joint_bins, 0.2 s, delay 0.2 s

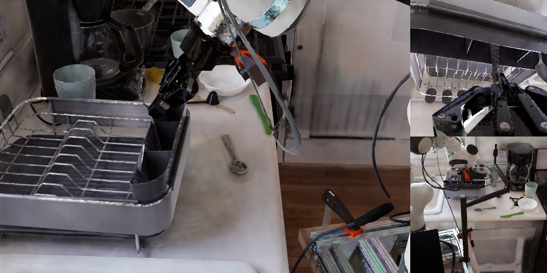R joints -5 -19 -51 -150 40 153 -87, 371 337 194, -1 60 -80, -100 2 4, 8. Camera -437 420 669, 82 -17 -55, -20 -98 0

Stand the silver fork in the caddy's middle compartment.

129 128 127 128 129 129 127 1
